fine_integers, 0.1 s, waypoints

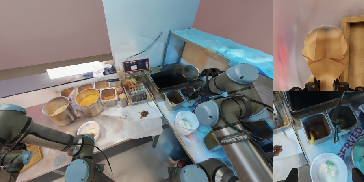R 380 -369 441, 50 -1 -87, -2 -100 0, 87. L 169 900 60, 48 46 -75, -54 -51 -67, 21. Camera -81 -22 935, 70 4 -71, 4 -100 -1
38008,-36934,44130,30309,-310,8061,8729,16883,89988,6045,-22483,9642,-3711,2133

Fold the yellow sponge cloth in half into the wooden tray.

38009,-36933,44131,30309,-310,8061,8732,14964,87910,6045,-22418,9442,-3631,44
